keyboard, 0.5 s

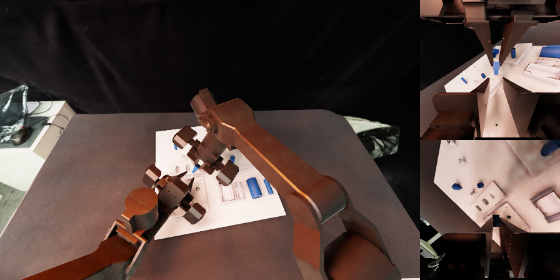R -33 462 243, -34 94 6, 77 32 -55, 9. L -62 482 214, 45 34 83, 77 32 -55, 23. Camera 556, 1 81 59, 100 -1 0

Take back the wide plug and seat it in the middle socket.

R> x7 L> a4 r4 s7
